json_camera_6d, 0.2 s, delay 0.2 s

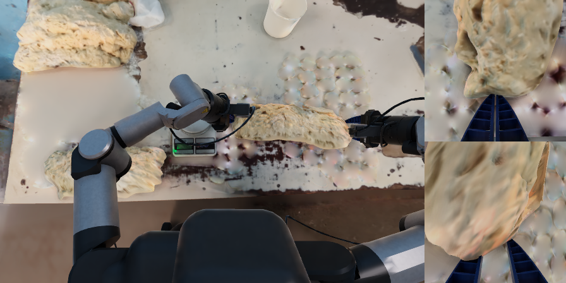R 489 -51 921, -37 -10 92, -4 -99 -12, 32. L 71 -83 927, 48 13 87, -2 99 -14, 2. Camera 906, 1 -22 -97
{"right": {"position": [0.489, -0.051, 0.921], "rotation": [-0.927, 0.079, -0.366, -0.037, -0.992, -0.122], "gripper": 0.032}, "left": {"position": [0.071, -0.083, 0.927], "rotation": [0.876, -0.046, -0.480, -0.023, 0.990, -0.137], "gripper": 0.002}}

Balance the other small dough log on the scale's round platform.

{"right": {"position": [0.474, -0.061, 0.908], "rotation": [-0.912, 0.091, -0.399, -0.036, -0.989, -0.143], "gripper": 0.031}, "left": {"position": [0.092, -0.082, 0.913], "rotation": [0.854, -0.044, -0.519, -0.027, 0.991, -0.129], "gripper": 0.002}}
